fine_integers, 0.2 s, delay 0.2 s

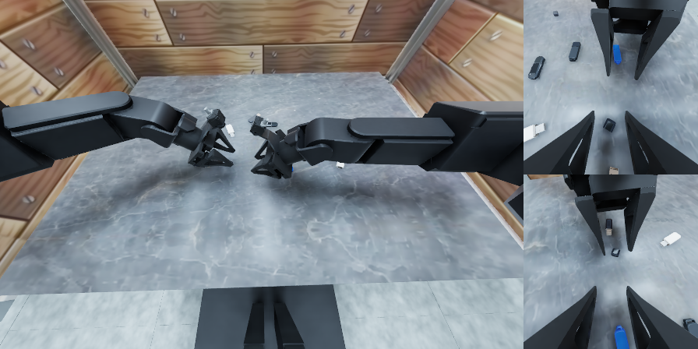R 436 37 41, 13 74 -66, 98 -19 -2, 44. L 460 113 41, -2 -72 -69, -100 3 0, 44. Base. Camera 218 24 367, 49 0 -87, -1 -100 -1
43595,3689,4119,-18991,-15587,-8360,4390,45987,11300,4079,17192,-17691,7351,4366,0,0,0

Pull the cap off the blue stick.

43705,-889,4465,-17551,-16786,-7939,4456,45448,5220,3983,17799,-17198,7679,4505,-2,-7,1
